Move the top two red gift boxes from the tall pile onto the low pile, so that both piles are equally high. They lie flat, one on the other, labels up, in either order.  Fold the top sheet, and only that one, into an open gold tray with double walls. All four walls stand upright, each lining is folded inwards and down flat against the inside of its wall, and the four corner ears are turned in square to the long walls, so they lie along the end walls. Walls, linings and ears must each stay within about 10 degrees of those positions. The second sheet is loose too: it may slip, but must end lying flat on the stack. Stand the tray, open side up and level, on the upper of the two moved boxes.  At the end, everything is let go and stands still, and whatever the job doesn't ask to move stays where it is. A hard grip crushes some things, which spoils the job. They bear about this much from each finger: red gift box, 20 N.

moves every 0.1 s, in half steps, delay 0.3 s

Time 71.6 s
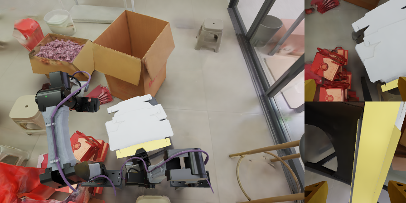C557 R484732311480555581475417550065 L422660348504589545600499493092

R479488503509506521500
R481490501508504518500
R483490502506504516500
R485492500503502511500
R490496499500500506500
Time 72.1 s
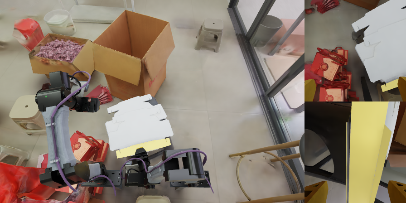C557 R483731312479551584481414547065 L422660348504589545600499493092

R492498500
R494498499
hold
hold
hold
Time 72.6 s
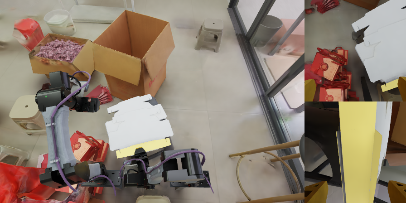C557 R481730312477548585487412546065 L422660348504589545600499493092

R494510515500502498500
R491518527
R488522530
R490520532
R487516526
R490518522
